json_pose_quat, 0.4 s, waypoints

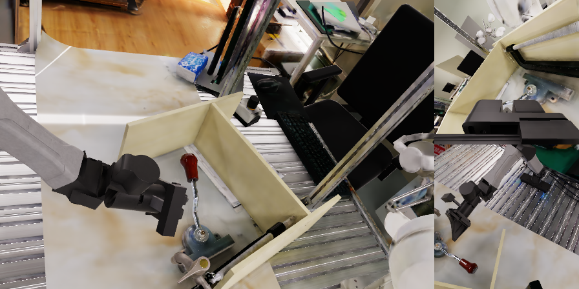R 629 -106 97, 95 -4 -30, -24 -67 -70, 0. Camera 325 -509 765, 45 57 -68, 89 -30 34
{"arm": {"position": [0.629, -0.106, 0.097], "rotation": [0.226, -0.732, 0.335, -0.548], "gripper": 0.000}}

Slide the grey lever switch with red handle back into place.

{"arm": {"position": [0.604, -0.129, 0.077], "rotation": [0.093, -0.800, 0.252, -0.537]}}
